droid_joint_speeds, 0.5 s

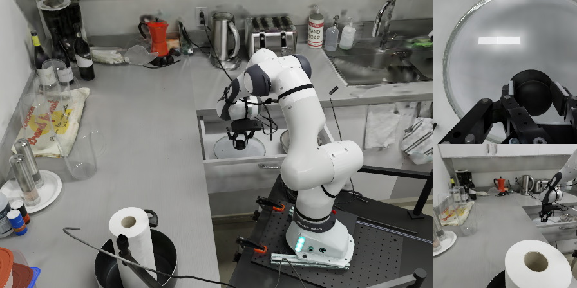R joints -43 50 -6 -100 9 149 6, 423 -482 -93, -1 2 -100, 87 49 0, 46. Camera -77 952 1165, 31 -71 -64, -92 -40 0

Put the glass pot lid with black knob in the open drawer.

[0.00, 0.10, 0.01, 0.06, 0.01, 0.04, -0.01, 0.93]
